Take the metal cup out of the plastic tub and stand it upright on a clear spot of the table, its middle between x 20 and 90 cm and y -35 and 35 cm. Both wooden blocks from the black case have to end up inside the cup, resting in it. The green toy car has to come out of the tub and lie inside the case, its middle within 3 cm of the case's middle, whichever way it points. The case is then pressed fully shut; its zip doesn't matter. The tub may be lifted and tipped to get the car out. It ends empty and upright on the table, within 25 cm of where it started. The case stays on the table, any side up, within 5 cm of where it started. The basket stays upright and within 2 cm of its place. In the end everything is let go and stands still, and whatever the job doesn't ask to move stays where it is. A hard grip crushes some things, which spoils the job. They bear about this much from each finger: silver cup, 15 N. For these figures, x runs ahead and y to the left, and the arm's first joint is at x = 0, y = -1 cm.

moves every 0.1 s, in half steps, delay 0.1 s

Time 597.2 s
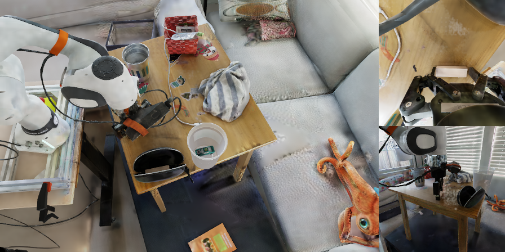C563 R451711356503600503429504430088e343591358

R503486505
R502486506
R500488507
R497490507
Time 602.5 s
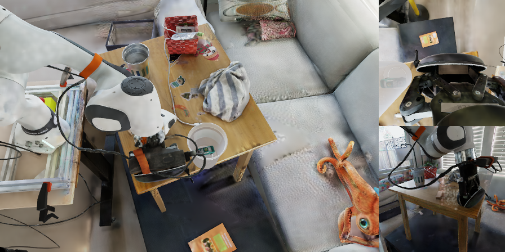C563 R471706315505596473402499479088e366591364

R498498508
R498496508
R500496507
R499496506
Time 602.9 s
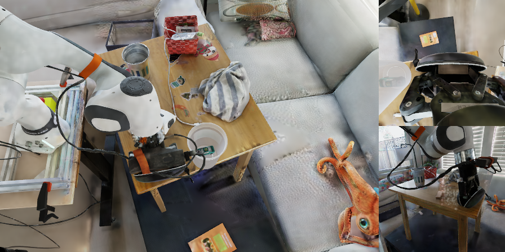C563 R471706316505596474402499478088e366591364

hold
hold
hold
hold
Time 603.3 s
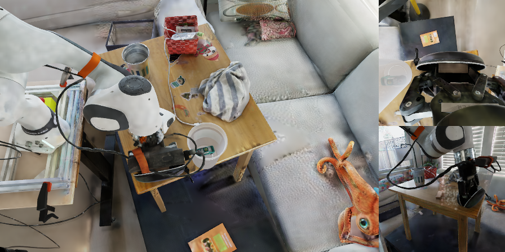C563 R471706316506596474402500478088e365591364

hold
R500500500501502502472
R500500500501502502472
R499500498500502500475
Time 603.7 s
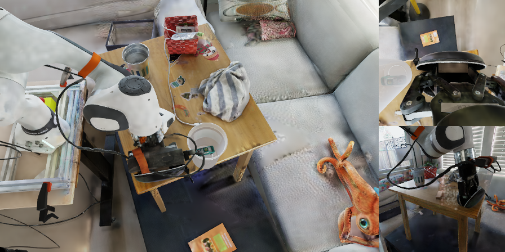C563 R471706316506597475402500479076e365591364

R501500497498500501485
R499500498498500501486
R499500498498500501486
R499500498498500501486
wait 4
R498488501
R498476504
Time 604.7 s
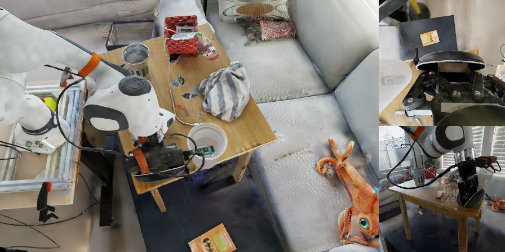C563 R471706316506597475402500479075e364591364

R497436514
R498398523
R495362537
R491340549499498496490
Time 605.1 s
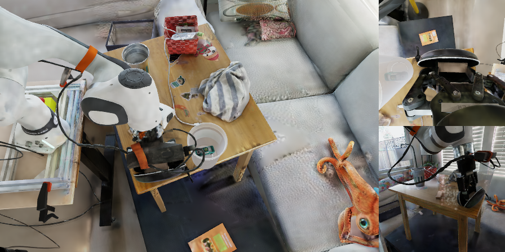C563 R470696319504597475402498478075e359590364

R472366574498488497490
R454402597496478498490
R435456617492464498490
R424498629492452498490
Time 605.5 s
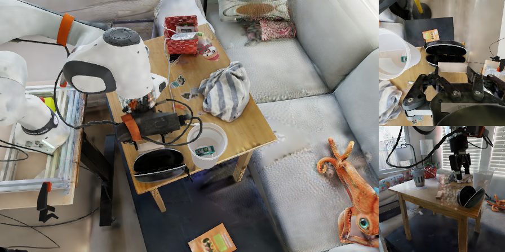C563 R466679332506596474405498469075e345590363

R419546628490442499490
R417576621491434497490
R433594599491440494490
R447600583495446492490
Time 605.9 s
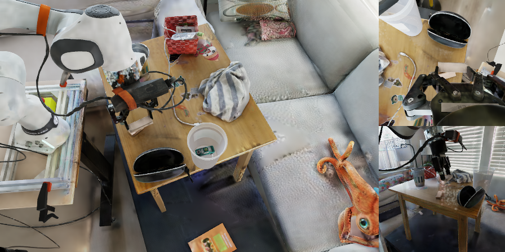C563 R455687351511595472418493443075e333592362

R466592551497464492490
R485584529500478493490
R499566513500488493490
R507552503501494494490
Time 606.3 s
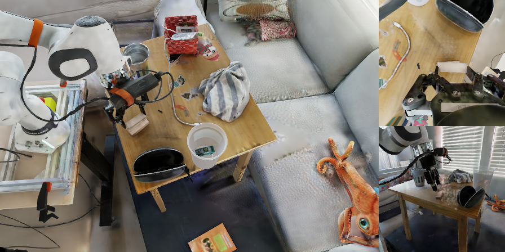C563 R449700357516595473427493432075e329593360

R511538498501498494490
R514528496501500494490
R514518496501502494490
R514512496501502494490
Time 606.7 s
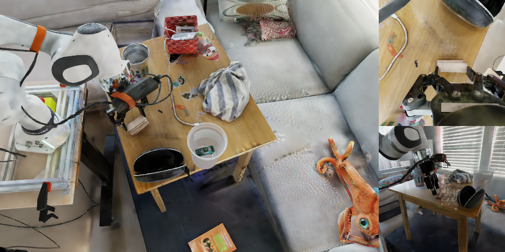C563 R449705358517595473429492430075e331593361

R514508496500504493490
R514506496502504492490
R514506496502502492490
R511506495501502494490
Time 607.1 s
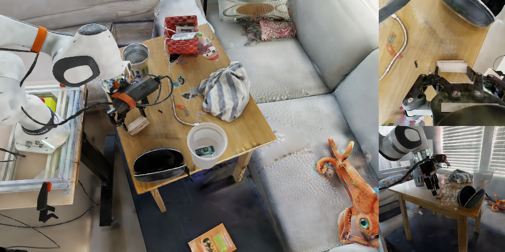C563 R450705358518595473429493430075e332592361

R507506496
R506504498
R503502501
hold
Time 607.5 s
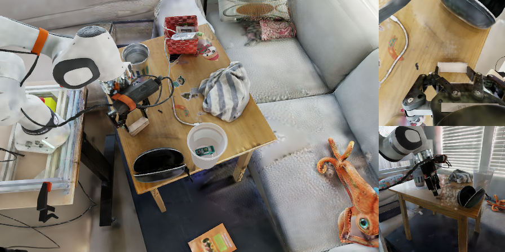C563 R451705357519594473428495431075e332592362

R501502502500500500514
R501502502500500500514
R501502502500500500514
R500500500500500500506
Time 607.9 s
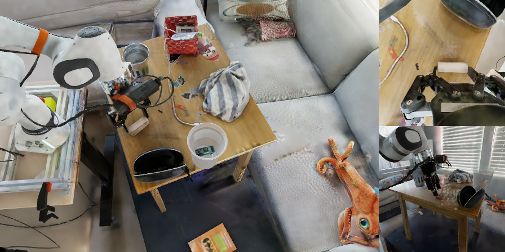C563 R451706357519594473428495431089e332592362

hold
R500496500
R500496500
R500496500
R500496500
R500496500
R500496500
R500474500
R500452500
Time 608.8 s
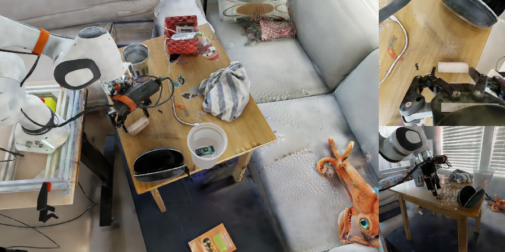C563 R451706357519594473428495431089e332592362

R501428502497522495500
R501414504494542494500
R502432511486576490500
R505458516482602488500
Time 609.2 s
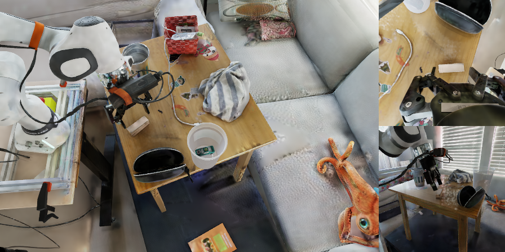C563 R452695357519592466417497445089e331592364

R511486517477618491500
R517502518475624495500
R528510520468626502500
R535512525462626508500
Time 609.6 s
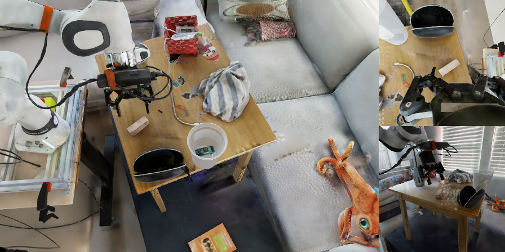C563 R451691358501585448400502502089e343591371

R544512531454622521500
R551512538444616532500
R551514538454594535500
R549516537464576536500
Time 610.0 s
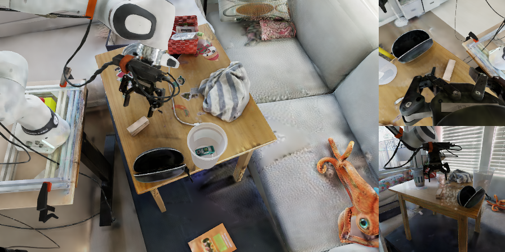C563 R454690360462568438416503555089e372593377

R535514532480548528500
R520504527490530518500
R510494522498518511500
R499484520500512507500
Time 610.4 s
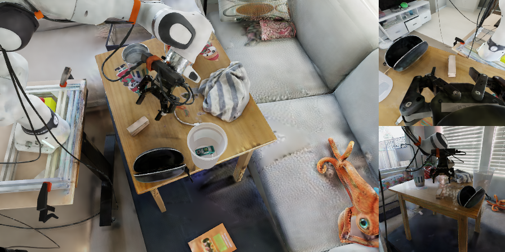C563 R459694361445558440427502568089e393601379

R495482518501508504500
R492486517502508503500
R493494514502506503500
R497500509
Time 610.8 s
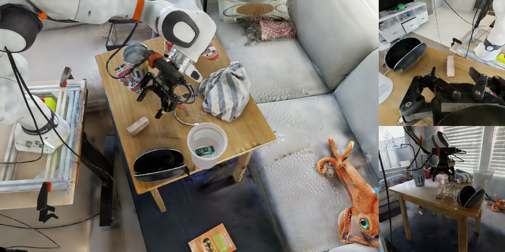C563 R459692363442558442429500571089e395602379

R498502504
R501504502
hold
hold
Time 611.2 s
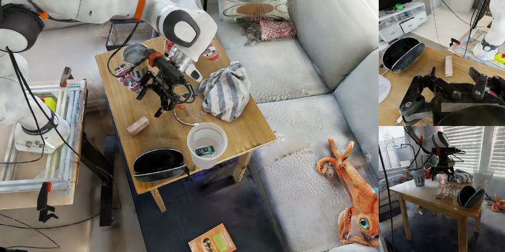C563 R458692364441557443430500571089e395603380

hold
hold
hold
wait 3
R496508498500500500462
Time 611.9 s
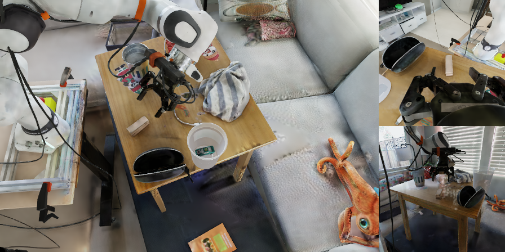C563 R459692364441557443430500571089e396603380

R495516496500502500462
R490536492500504500465
R487554487500506500474
R487566484500506500483
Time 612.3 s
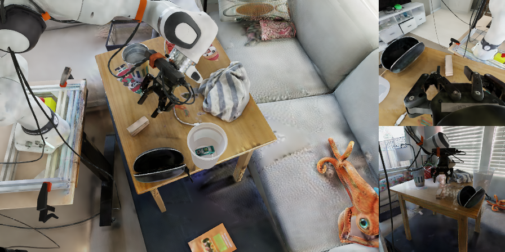C563 R458694363440557444431500573058e396604380

R487572484502504499492
R490566488
R491558489
R492546491
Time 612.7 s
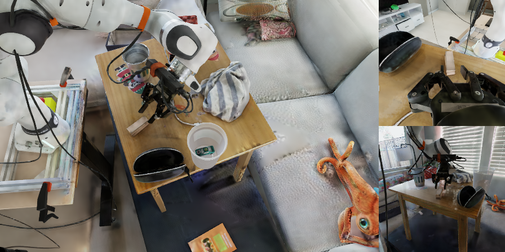C563 R457702362438556445433499574050e399605379

R493536493
R496526493
R497518495
R497516495
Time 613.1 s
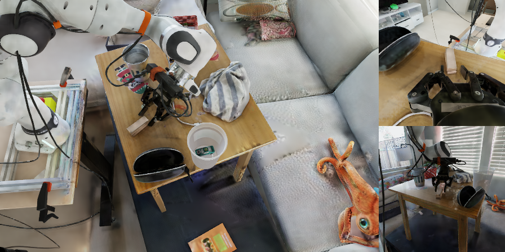C563 R456705361438556445433499574050e400606379

R497514495
R497514495
R495510496
R496506498
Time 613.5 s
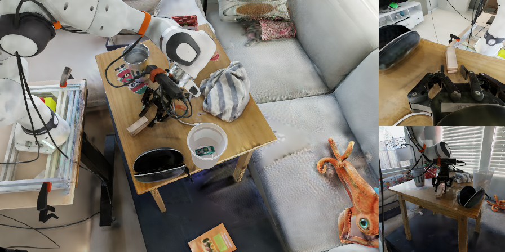C563 R456707361439557445433499574050e400606379

hold
R497498502
R497498502
R497496502
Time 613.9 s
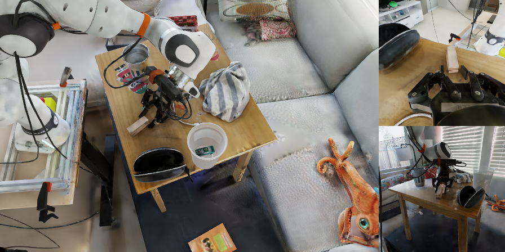C563 R456707361439557445433499574050e399606379

R498496501
hold
hold
hold
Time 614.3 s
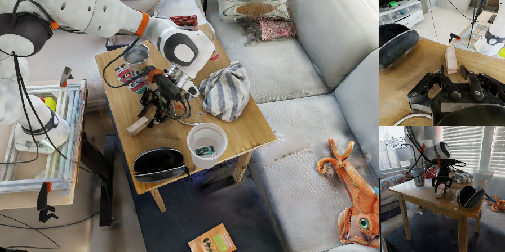C563 R456707361439558445433499574050e399605379

hold
hold
R503500501498500501460
R503500501498500501460
R503500501498500501463
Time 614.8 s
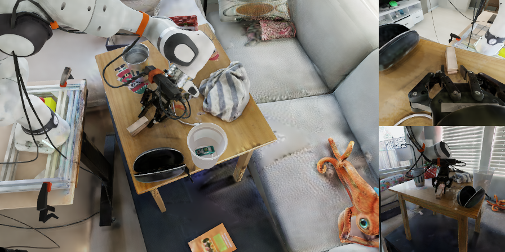C563 R456707361439558445433499574038e399605379

R502500499498500501472
R502500499498500501482
R502500499498500501486
R502500499498500501486
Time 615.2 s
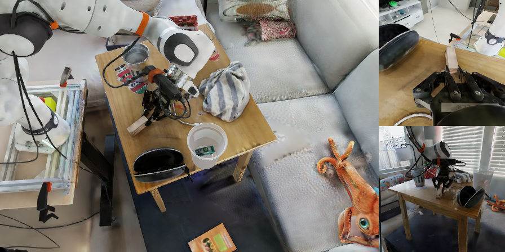C563 R455707361439557445433500574025e399605379

R502500499498500501486
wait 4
R502480499
R503460501
R503414505502500496490
R504372509506500494490
R498344537522504476490
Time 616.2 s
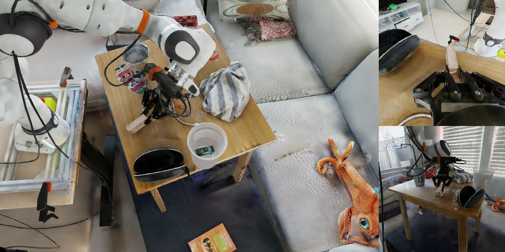C563 R456702361438556445434501575025e397604378

R493334562537510459490
R483336588553516442490
R477340599559518430490
R476356602558518421490
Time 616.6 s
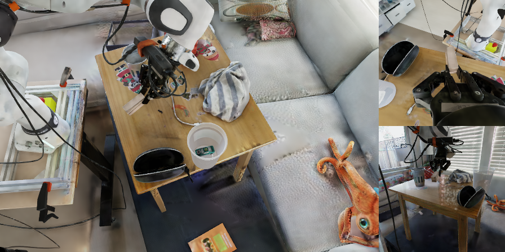C563 R457676373450578463441500581025e378595377

R470374601556520418490
R467410613552524415490
R465438626548526413490
R462472640546526413490
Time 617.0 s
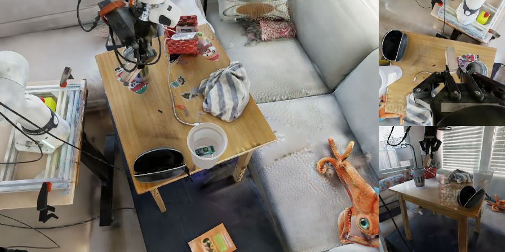C563 R456659389480597489449499586025e353590374

R459492649543526412490
R459506623534522428490
R460510588524518441490
R473510542515512461490
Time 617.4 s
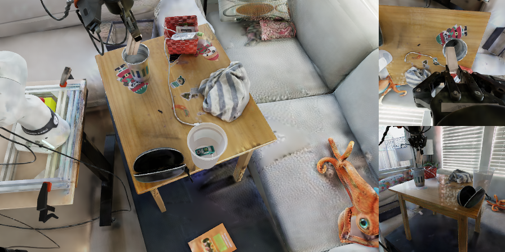C563 R452655414522597509460500592025e325594372

R486506512511506476490
R496504498508502487490
R502500496506502491490
R505500497506500494490
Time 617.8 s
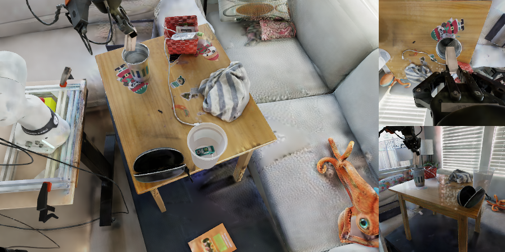C563 R450656415529595510463501593025e317597371

R506498498506500494490
R502498496504500495490
R499498496
R498498497
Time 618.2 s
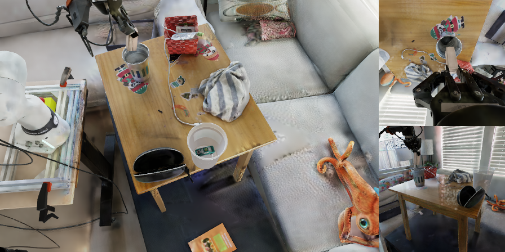C563 R451656415531594512464500593025e316597370

hold
hold
hold
hold
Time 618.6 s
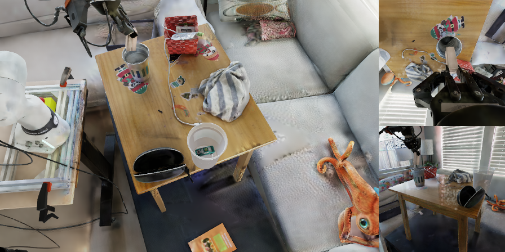C563 R451656415532594512464500593025e315598370

hold
hold
R503510501
R504520502
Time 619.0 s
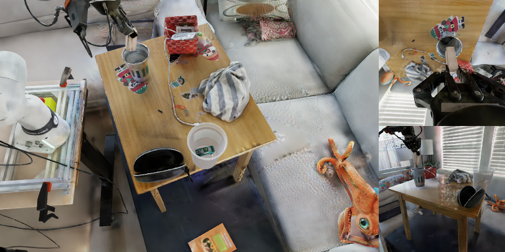C563 R451656415532594512463500593025e315598370

R504548502
R505574504
R503598505
R500612507
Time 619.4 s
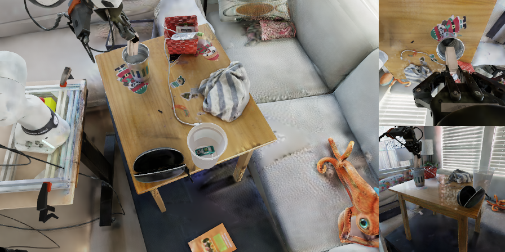C563 R451664414532594513464500593025e316597370

R499610510
R498604511
R498584511
R498570511
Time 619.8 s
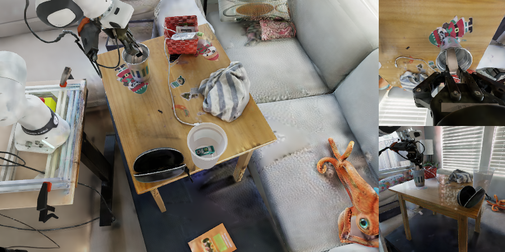C563 R451680414532594512464500593025e318596371

R499548513
R499534513
R499518513
R499510513
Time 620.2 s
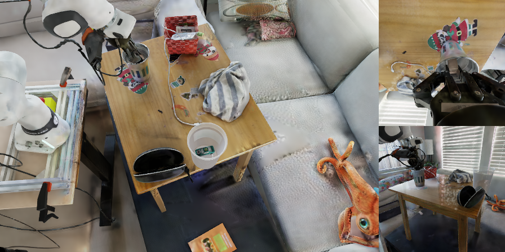C563 R451686414532594512464500593025e321595371

R500504514
R500502514
R499502513
R499504513
R499502513
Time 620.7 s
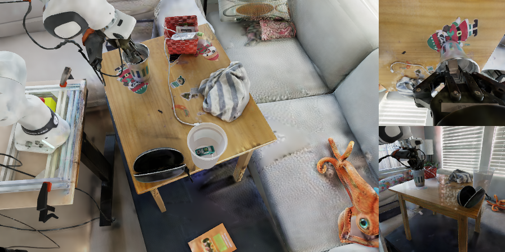C563 R451686414532594512464500593025e321595371

R501502509
R501500504
hold
hold
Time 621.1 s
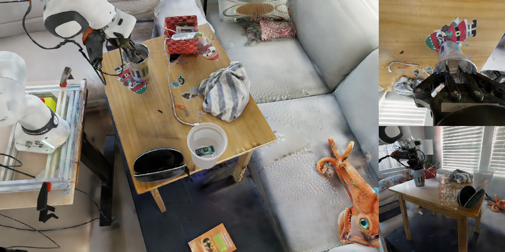C563 R451687415532594512463500593025e321595371

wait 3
R501498502500500500514
R501498502500500500509
R500500500500500500509
hold
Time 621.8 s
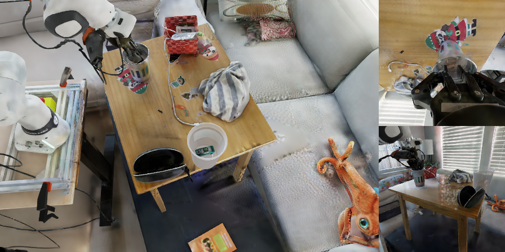C563 R451686415532594513463500593035e321595371

hold
hold
hold
hold
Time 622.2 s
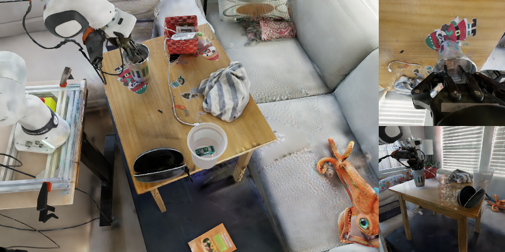C563 R451687415532594513463500593034e321595371

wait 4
R493480497
R486460493
R471412485500502500500
R457372475
R481370450501516494500
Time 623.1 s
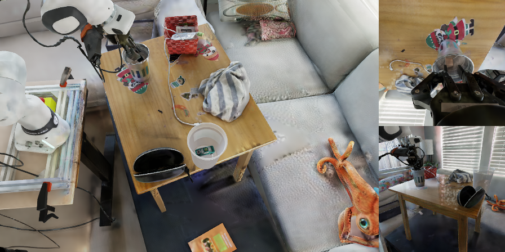C563 R450679415531594513463500593034e318597371

R508386425502530489500
R553428391502548484500
R590462367499562484500
R615482355497570481500
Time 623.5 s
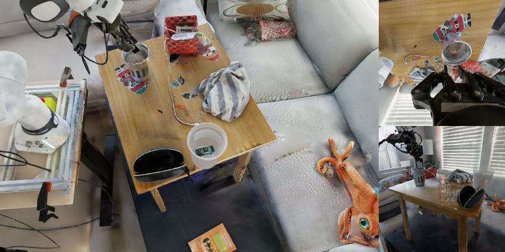C563 R454664404541591510481498598034e312599373

R631492354496574479500
R637498359493574478500
R641502364491574479500
R642504366488572479500
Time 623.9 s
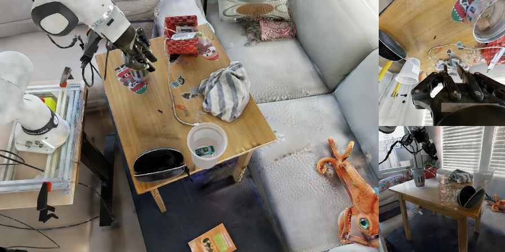C563 R470663385551586494515498599034e319596382

R643504368488572479500
R643502368487572480500
R644500369487572480500
R645498371487570480500
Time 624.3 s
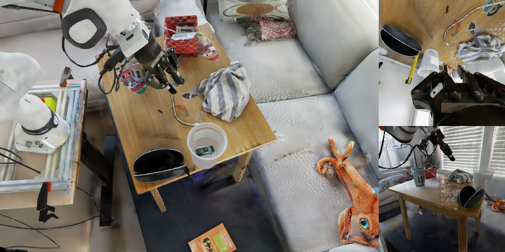C563 R489664365552579468551501586034e339593390

R643496372487568480500
R638498376486568483500
R607490408491550487500
R605484419496544486500
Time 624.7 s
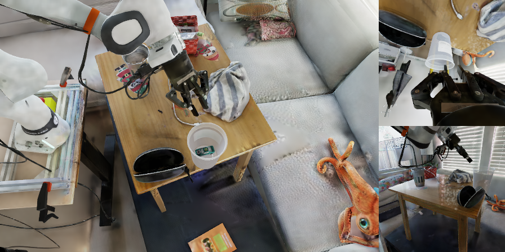C563 R508666345542569441579504561034e365592382

R582482432497534488500
R576490438498532489500
R570498442497530492500
R551502464498522497500
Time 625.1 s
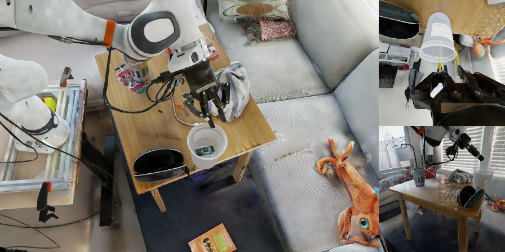C563 R518664335535565433588500547034e378595363

R535504480499512498500
R518500491497506499500
R507490493494504499500
R503484493493504500500
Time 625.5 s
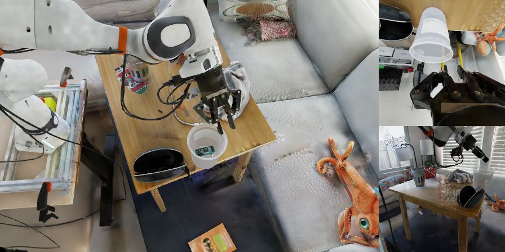C563 R522666333533567433590499543034e385599355

R501484494493502500500
R501488494494502499500
R501496494
R498500494
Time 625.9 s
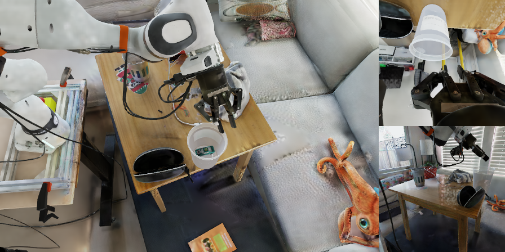C563 R522664333532565431591500542034e385599356

hold
hold
hold
hold
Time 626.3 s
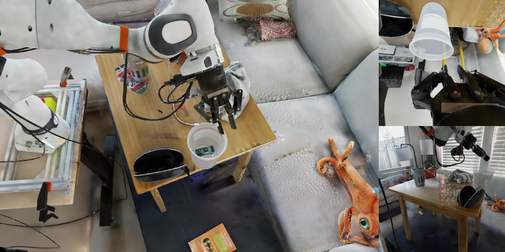C563 R522664332532564430591500541034e386599355

hold
R499510503
R499520503
R499542503
R499562503
R499570503
R499568503
